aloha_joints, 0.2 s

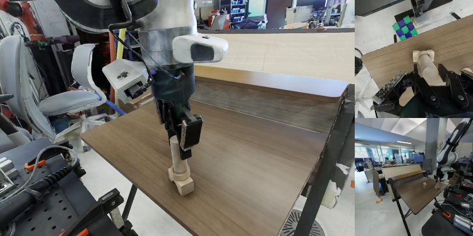R joints -13 21 -3 -133 1 155 -1, 500 -142 98, 0 1 -100, 28 96 1, 49. Camera 298 -390 326, 57 69 -45, 74 -67 -9
[-0.233, 0.374, -0.047, -2.319, 0.024, 2.706, -0.017, 0.55]

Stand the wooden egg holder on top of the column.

[-0.217, 0.286, -0.056, -2.327, 0.006, 2.624, 0.006, 0.90]
